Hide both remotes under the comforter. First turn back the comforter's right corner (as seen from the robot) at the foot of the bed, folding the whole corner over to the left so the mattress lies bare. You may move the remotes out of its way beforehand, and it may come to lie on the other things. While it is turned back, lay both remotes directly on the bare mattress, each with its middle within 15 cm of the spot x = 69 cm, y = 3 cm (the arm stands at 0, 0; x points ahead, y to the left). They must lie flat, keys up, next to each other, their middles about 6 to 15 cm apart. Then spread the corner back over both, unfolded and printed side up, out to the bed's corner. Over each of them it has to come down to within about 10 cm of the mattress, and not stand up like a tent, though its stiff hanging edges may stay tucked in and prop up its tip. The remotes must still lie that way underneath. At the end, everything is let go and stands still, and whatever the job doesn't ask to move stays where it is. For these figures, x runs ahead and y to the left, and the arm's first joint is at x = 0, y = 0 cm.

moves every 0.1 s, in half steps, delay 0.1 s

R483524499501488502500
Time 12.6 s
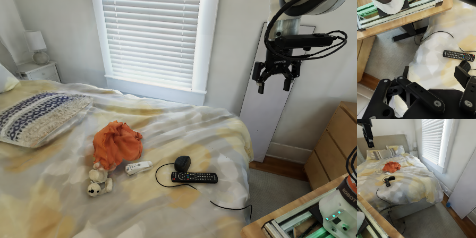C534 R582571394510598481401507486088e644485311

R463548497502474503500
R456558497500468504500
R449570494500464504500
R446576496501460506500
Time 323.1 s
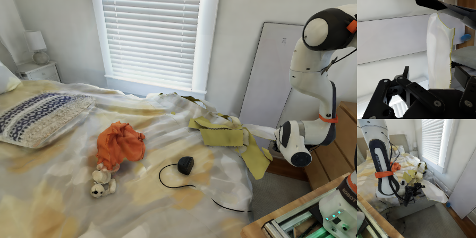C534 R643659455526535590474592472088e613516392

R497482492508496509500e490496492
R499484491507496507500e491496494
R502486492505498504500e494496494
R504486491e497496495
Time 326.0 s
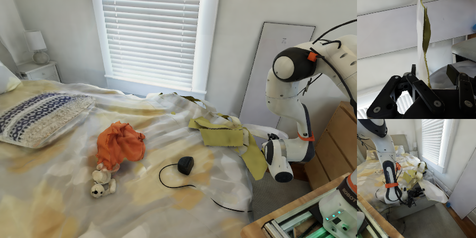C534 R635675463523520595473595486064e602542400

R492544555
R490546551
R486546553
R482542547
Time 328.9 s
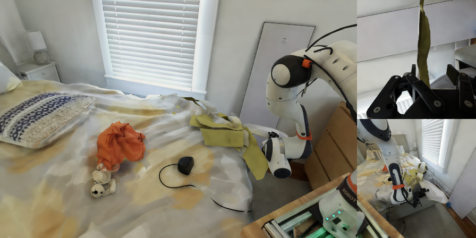C534 R640679472525519595475596487064e604548403

R497506502
R499502503499498491484
R505500504498496482484
R505500504497496483460
R504502502497498488460
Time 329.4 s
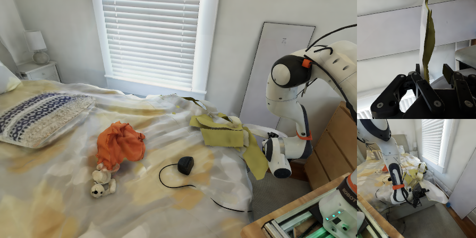C534 R641678472525519595478597487049e604548403

R502504503497498492460
R501504502499498494462
R500506500499498494472
R497508499497498495482
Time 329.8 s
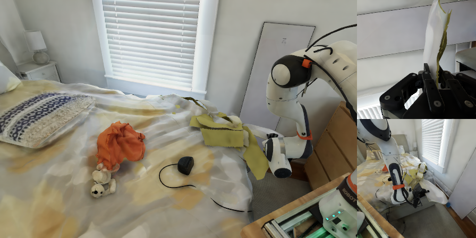C534 R641678472525518595480597487014e604548403

R497508499497500495490
R499508498498500497493
R499508498498500497494
R499508498499500498494
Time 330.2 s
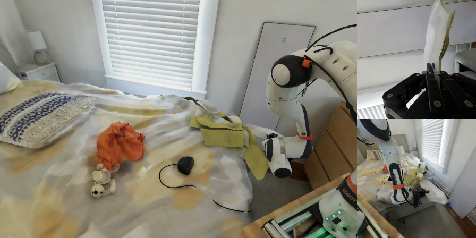C534 R641678472525518595482597487006e604548403

R499508498
R497508499
R497508499
R497508499
R499508498
R499508498
R499506498
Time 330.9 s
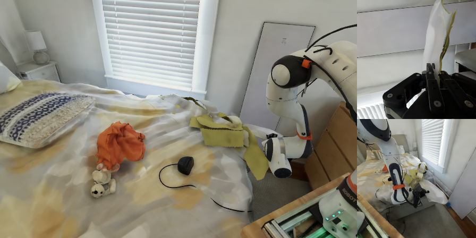C534 R641678472525518595482597486006e604548403

R499506498
R499504498
R499504498
hold
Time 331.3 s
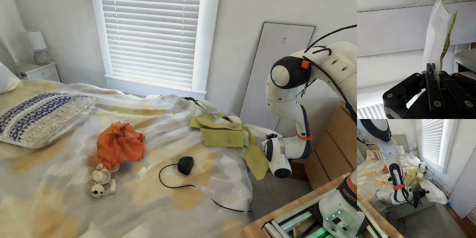C534 R641679472524518595483597486006e604548403

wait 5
R510502508502502499494
R518504514502500496494
R524506520
R524504520
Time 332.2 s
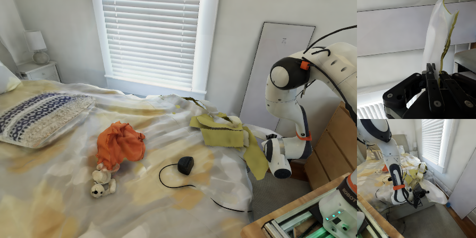C534 R641679473524518595483598486006e604549403

R529504524504502495494
R533504526504502495494
R537502529506502494494e503524505
R539502532505502492494e503526505
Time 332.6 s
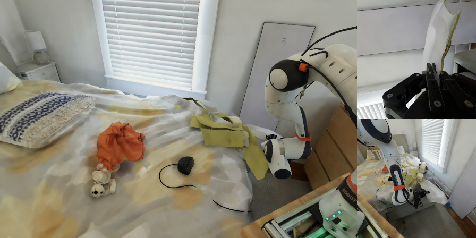C534 R642680473524517596484598486006e603551403

R543502535505502492494
R543502535505504492493
R541500531505504492493
R539498528503504493493
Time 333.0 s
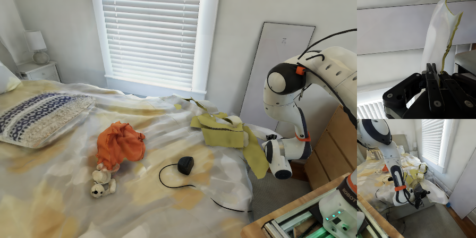C534 R643681475523516596485598487006e602553403

R538496526503506493493
R538494526504506495493
R536494524504506495493
R536492524504506495493
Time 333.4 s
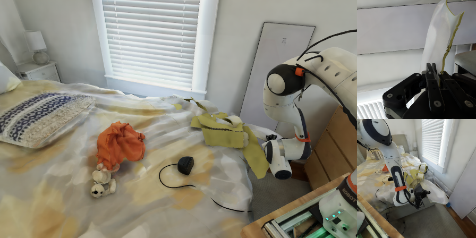C534 R643682475523516596485598487007e602554403

R536492524504506495493
R536492524504506495493
R536492524504506495493
R536492524504506495493
R536492524504506495493
R536492524504506495493
R536492524504506495493
R500500500500500500493
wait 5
R498494501506490499493
R494488501511478498493
R491484501518470496493
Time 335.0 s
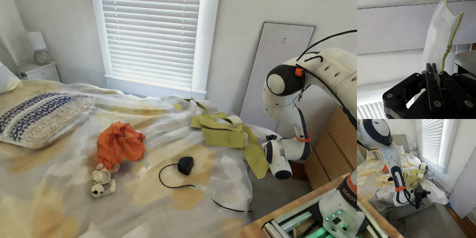C534 R643682475522516596485598487007e602555403

R488482500523464495493e465568486
R486486500529464494493e460588481
R485490498531462493493
R485490495525470494493
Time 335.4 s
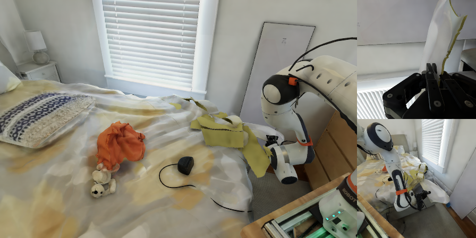C534 R643681476511505599490599496007e600562402

R487492494517480497493
R489490493509486499493
R491482494506490499492
R494478494504492500492
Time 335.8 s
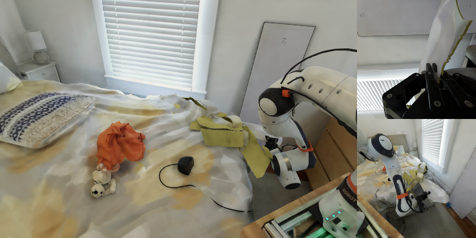C534 R642682476504498600492600502008e598571401

R494478494504492500492
R494480494503494501492
R494484494
R494488494
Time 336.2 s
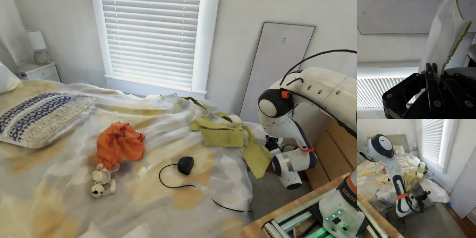C534 R642681476501497600493600504008e597572400

R498492497
R500494500
R501496502
R502496503
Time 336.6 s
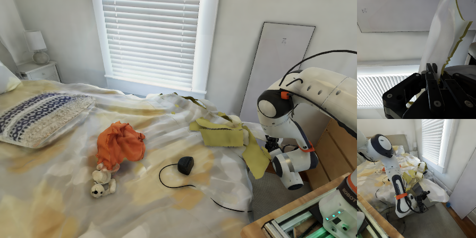C534 R641680475500496600492600504007e596571400

R502496503
R502498503
R502498503
R502500503
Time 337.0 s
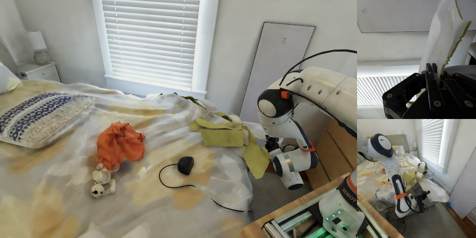C534 R641680475500496600492600504007e596571400

R502500503
R500502504
R500502504
R500502504
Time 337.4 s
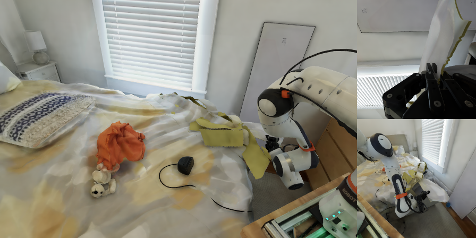C534 R641679475500497600492600503007e596570400

R502502503
R508502509
R511502514
R516502518
R520502521
R522502524e494514494
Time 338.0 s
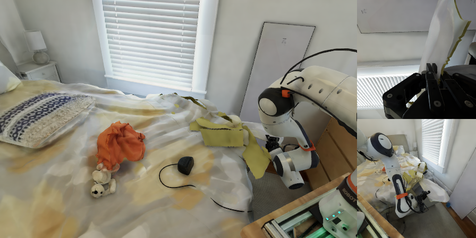C534 R642679475500497600491600503007e597570401

R523502526e491518494
R518504522
R512506516
R506506510
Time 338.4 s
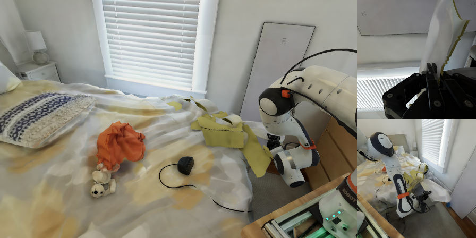C534 R644679477501497600491600503007e598570401

R504508510
R503508508
R503508508
R501506506
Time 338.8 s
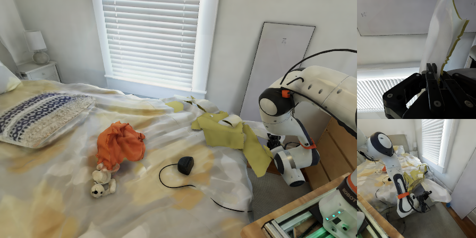C534 R645679478501497600491600503007e598570401

R501506506
R500504504
R500502504
hold
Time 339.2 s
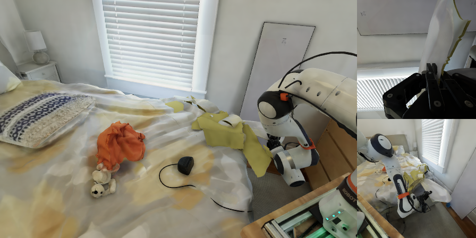C534 R645679478500497600491600503007e596572400

hold
hold
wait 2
R505498504
R510498508
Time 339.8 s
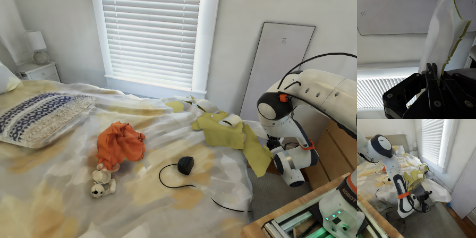C534 R645680479500497600491600503007e596573400

R515498512
R517500515
R516500514
R513502509e503506501
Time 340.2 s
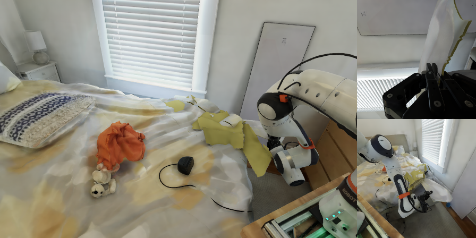C534 R646679480500497600492600504007e596573400

R510502508e503506501
R508502505
R508500505
R507500503
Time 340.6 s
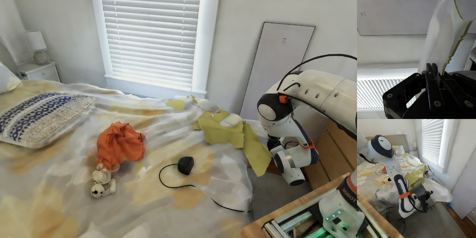C534 R646680480500497600492600503007e596573400

R507500503
R508500502
R508500502
R508500502
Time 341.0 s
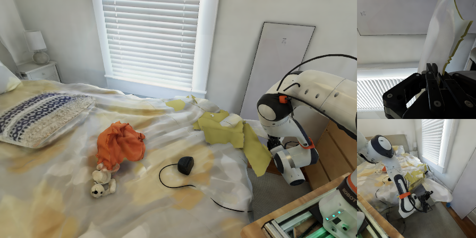C534 R646680481500497600492600503007e596573400

R508498502
R508498502
R508500502
R507500500
R499500494
R490500485
R485500479
R479500473
R474500469
R475500471
R473500468
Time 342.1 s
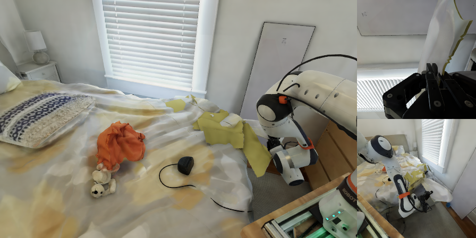C534 R646679480501496600492600504007e596574399

R469500465
R467500462
R463500460
R466500460
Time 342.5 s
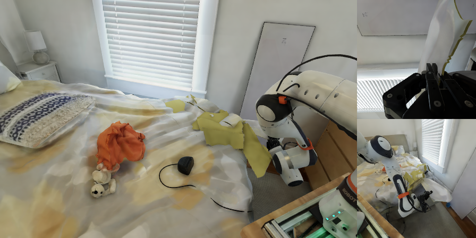C534 R645679480502496600492600504007e595574399

R465500463
R466500465
R466500465
R466500465
